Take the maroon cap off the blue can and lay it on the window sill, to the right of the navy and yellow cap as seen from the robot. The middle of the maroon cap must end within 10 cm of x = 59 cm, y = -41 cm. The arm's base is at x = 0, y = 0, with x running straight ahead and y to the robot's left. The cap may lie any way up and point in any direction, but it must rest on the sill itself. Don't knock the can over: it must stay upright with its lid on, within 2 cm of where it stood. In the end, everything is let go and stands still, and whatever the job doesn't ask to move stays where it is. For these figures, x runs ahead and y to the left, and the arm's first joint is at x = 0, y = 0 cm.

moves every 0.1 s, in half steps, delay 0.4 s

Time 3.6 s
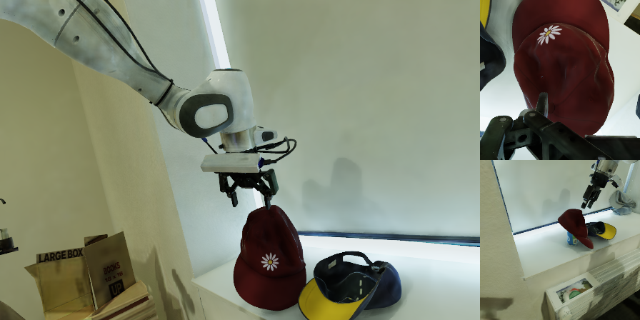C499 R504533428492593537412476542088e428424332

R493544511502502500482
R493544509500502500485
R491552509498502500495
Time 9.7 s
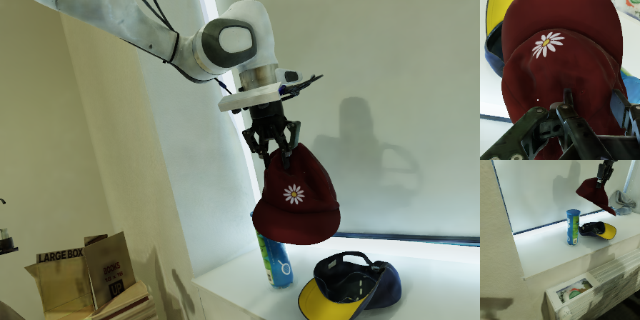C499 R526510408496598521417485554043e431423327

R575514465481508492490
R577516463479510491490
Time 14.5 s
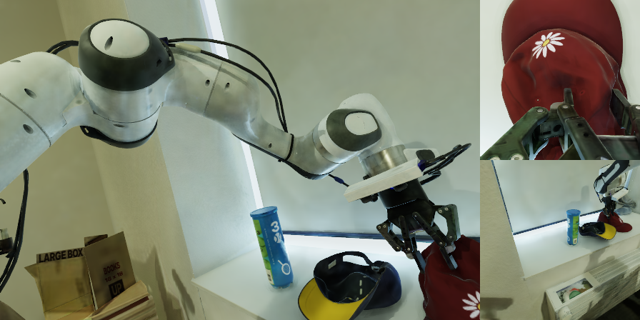C499 R578570371505595470433525570042e468465354

hold
hold
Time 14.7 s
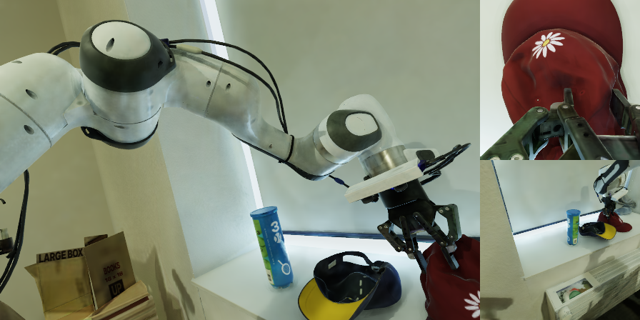C499 R579570371505595470433526570042e469465354

R498498500500500500524
R498498500500500500524
R498498500500500500524
R498498500500500500517
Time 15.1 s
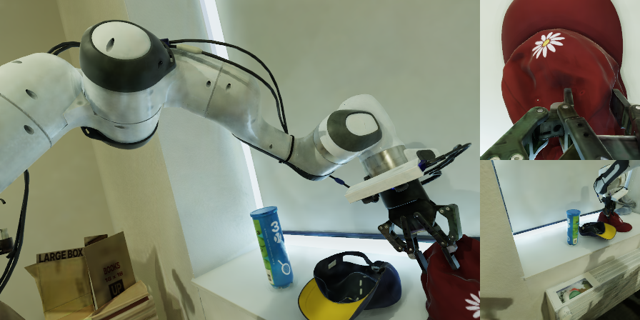C499 R579570370505595470433526570042e469465354

R496500500500500500507
R496500500
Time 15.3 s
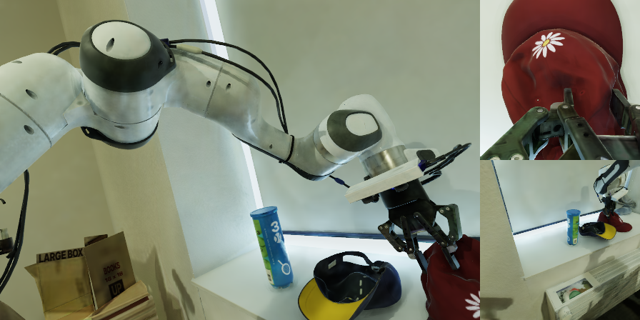C499 R579570370505595470433526570046e469465354

hold
hold
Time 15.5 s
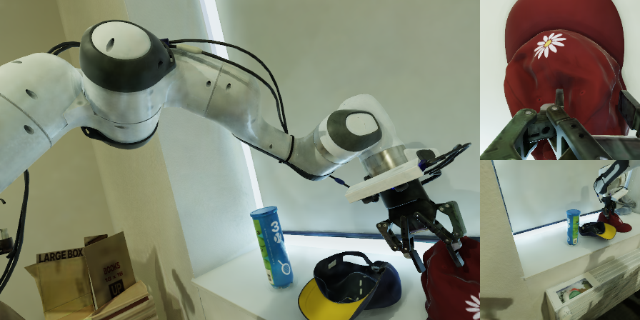C499 R579570370505595470433526570062e469465354

hold
hold
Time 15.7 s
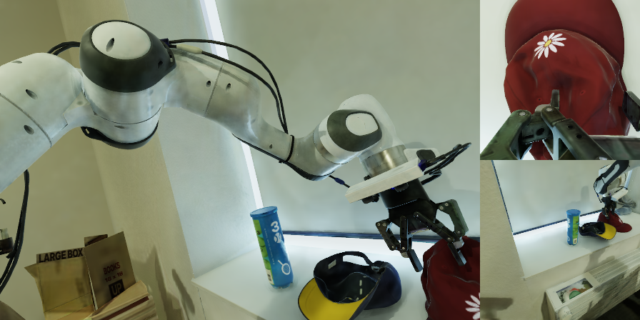C499 R579570370506595470433526570066e469465354

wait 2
R495474505500500500522
R495450509500500500522
R494412517500500502520
R489384521500500502510
R487372521
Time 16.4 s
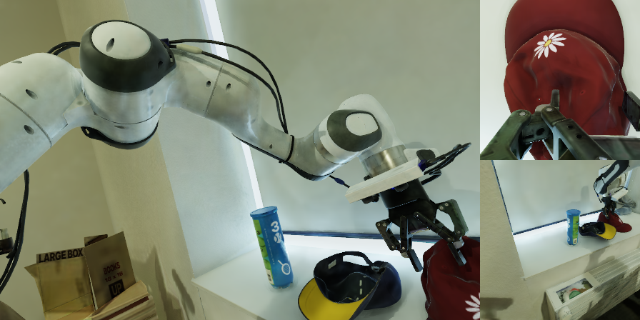C499 R579570371506595470433526570067e468465354

R487370521
R488396515
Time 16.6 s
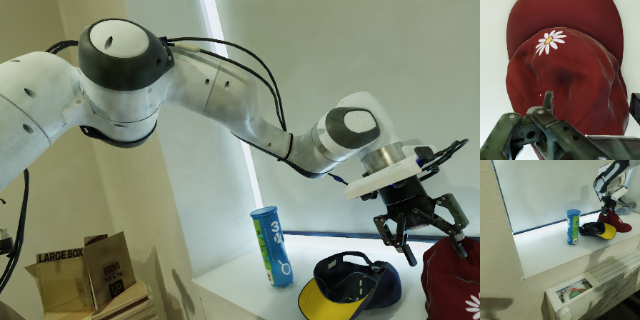C499 R579567372507595470433527570083e468464354

R491422509
R496456503498502504500
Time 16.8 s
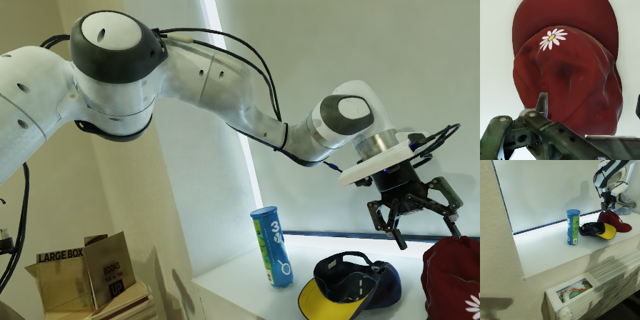C499 R579559374507595471433526570088e466460353

R498480498496502503500
R499494496496502503500
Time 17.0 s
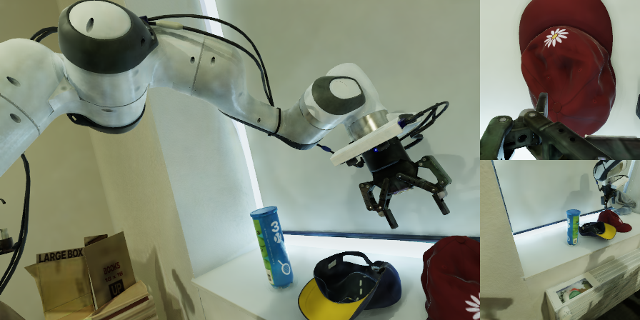C499 R578550375507596471433526570088e464457352

R499498496496502503500
R500498498496502503500
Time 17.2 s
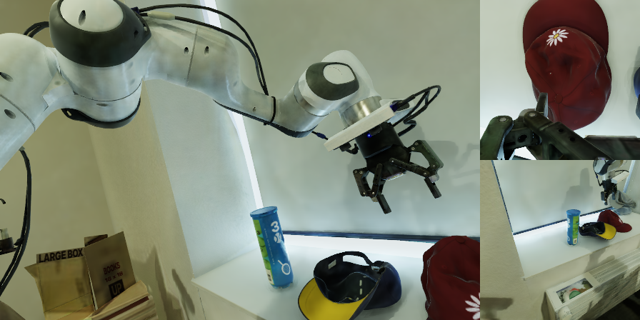C499 R578544377507596472433526570088e463455351

hold
hold
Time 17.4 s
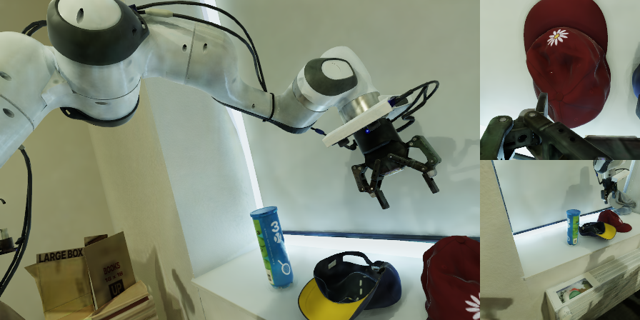C499 R578542377507596472433526570088e463454351

R506502501
R506504501
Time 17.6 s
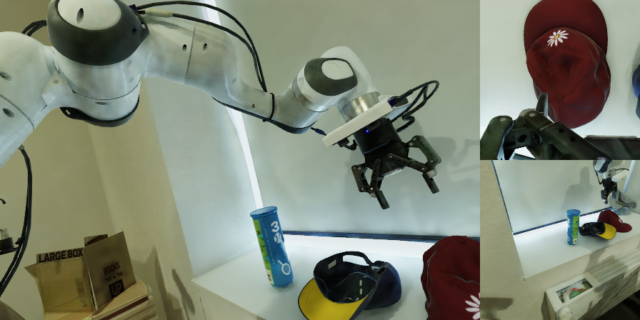C499 R577542376507596472433525570088e463454351

R504506502
R502504502
